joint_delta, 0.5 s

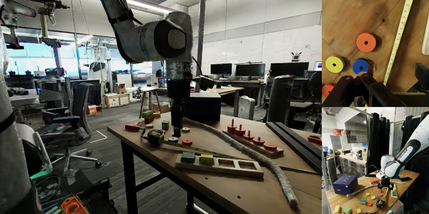R joints -3 -1 11 -148 1 147 -120, 444 64 65, 3 0 -100, -79 -61 -2, 60. Camera 62 -300 259, 63 75 -21, 76 -65 -2

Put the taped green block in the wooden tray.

R543584533625471439581499
